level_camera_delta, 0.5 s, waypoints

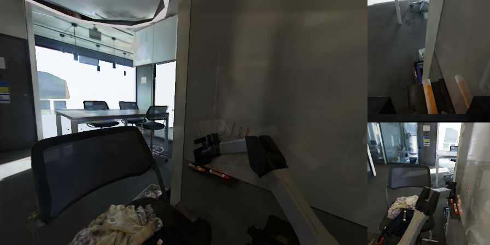R 109 392 854, -49 52 70, 78 -10 62, 35. Camera 537, 1 15 99, 100 -5 0

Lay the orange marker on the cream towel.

R497521513503502500501
